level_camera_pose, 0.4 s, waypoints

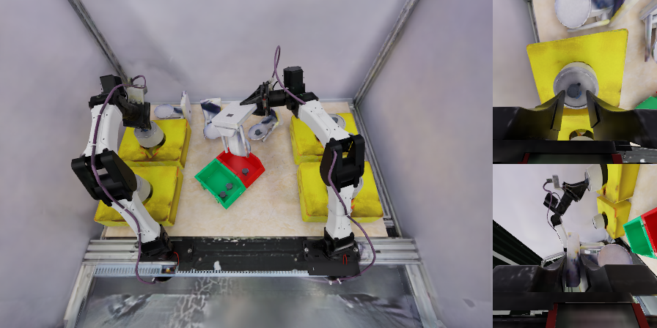R -27 549 543, -99 14 2, 12 93 -33, 24. L -444 670 570, -4 83 55, 99 10 -9, 42. Camera 857, -3 87 49, 100 3 0
R493637386401514502512593467024 L389667393496583555599510491042

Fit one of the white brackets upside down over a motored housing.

R493637386401514502512593467000 L389667393496583555599510491044
